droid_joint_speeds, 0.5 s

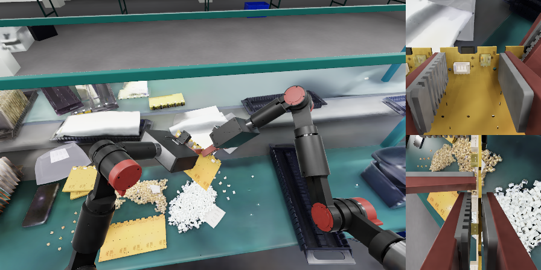R joints 151 -102 -88 -59 40 108 -9, 500 -8 219, -2 73 -69, 57 -56 -61, 6. L joints -102 -114 135 -118 8 90 4, 518 33 221, 57 -56 -60, -70 -71 -1, 33. Torso joints 540. Base. Head 0 45. Camera 108 2 685, 71 0 -70, 0 -100 0

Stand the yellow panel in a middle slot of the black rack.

[0.00, 0.00, 0.00, 0.00, 0.00, 0.00, 0.00, 1.00, -0.01, 0.00, 0.02, -0.14, 0.00, 0.17, -0.01, 0.54, 0.000, 0.000, 0.000, 0.000, 0.00, 0.00]
